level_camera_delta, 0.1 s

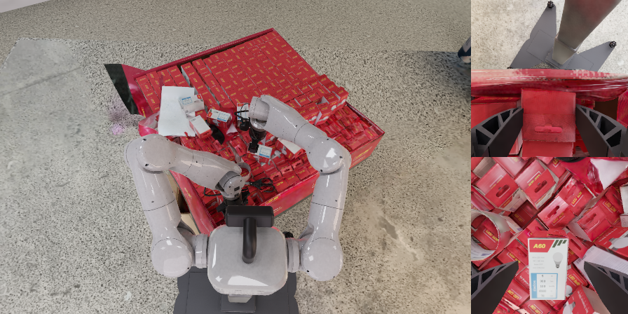R 112 1054 677, -4 100 5, 27 -4 96, 81. L 17 1150 395, 9 98 -15, -86 1 -51, 61. Camera 1169, 2 87 50, 100 -2 0

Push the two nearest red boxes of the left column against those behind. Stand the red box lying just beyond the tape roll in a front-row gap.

R501519499499501499494 L500497500500500500511
